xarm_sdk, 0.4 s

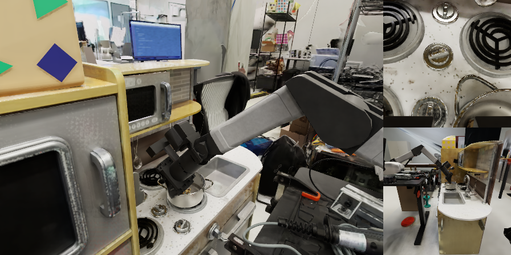R 610 31 130, 65 3 -76, 14 -99 8, 5. Camera 240 398 562, 60 -71 -38, -76 -65 3
arm.set_servo_cartesian([609.9, 30.8, 130.4, 174.0, -39.9, 11.9])
arm.set_gripper_position(59)

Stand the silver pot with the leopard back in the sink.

arm.set_servo_cartesian([609.3, 7.4, 171.9, 173.8, -40.5, 13.8])
arm.set_gripper_position(0)
